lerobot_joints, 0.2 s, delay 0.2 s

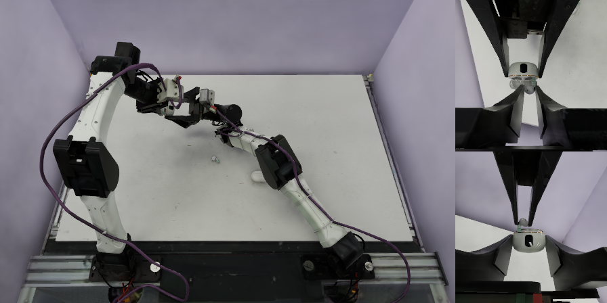R joints 36 169 135 77 -53 14, 455 192 184, -11 90 43, 94 -5 35, 54. L joints -5 114 116 -73 30 84, 436 214 208, 24 -51 -83, -96 0 -28, 18. Camera -169 6 949, 52 0 -86, -1 -100 -1
{"right_j1.pos": 35.6, "right_j2.pos": 168.8, "right_j3.pos": 134.6, "right_j4.pos": 76.9, "right_j5.pos": -52.5, "right_j6.pos": 13.9, "right_grip.pos": 62, "left_j1.pos": -5.3, "left_j2.pos": 113.9, "left_j3.pos": 115.7, "left_j4.pos": -73.2, "left_j5.pos": 29.6, "left_j6.pos": 83.8, "left_grip.pos": 21}

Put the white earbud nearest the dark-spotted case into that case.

{"right_j1.pos": 35.6, "right_j2.pos": 168.8, "right_j3.pos": 134.6, "right_j4.pos": 76.9, "right_j5.pos": -52.5, "right_j6.pos": 13.9, "right_grip.pos": 14, "left_j1.pos": -6.6, "left_j2.pos": 113.8, "left_j3.pos": 113.3, "left_j4.pos": -70.0, "left_j5.pos": 29.1, "left_j6.pos": 82.2, "left_grip.pos": 13}
